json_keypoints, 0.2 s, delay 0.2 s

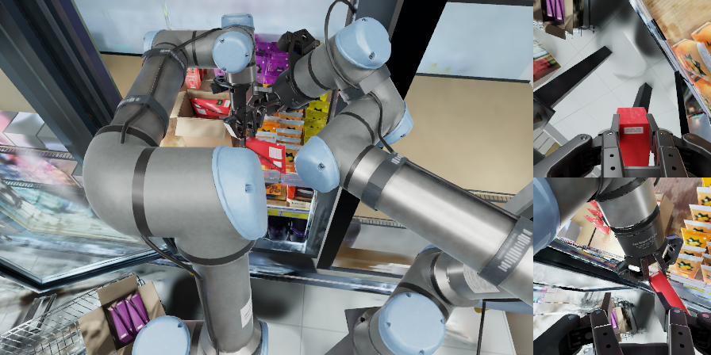R 441 19 406, 39 52 -76, 20 -85 -48, 48. L 496 55 230, -39 0 -92, 61 -74 -26, 29. Camera -102 40 928, 56 -3 -83, -8 -100 -2
{"right": {"points": [393.2, -43.2, 496.5, 433.8, 48.4, 422.2, 447.3, -9.8, 389.2]}, "left": {"points": [543.0, 54.6, 339.9, 511.1, 36.6, 223.0, 480.8, 73.2, 236.0]}}

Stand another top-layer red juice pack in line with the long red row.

{"right": {"points": [393.1, -43.3, 496.3, 433.8, 48.1, 421.9, 447.3, -9.6, 389.2]}, "left": {"points": [533.5, 95.9, 352.3, 501.0, 79.1, 237.5, 485.7, 92.1, 241.8]}}
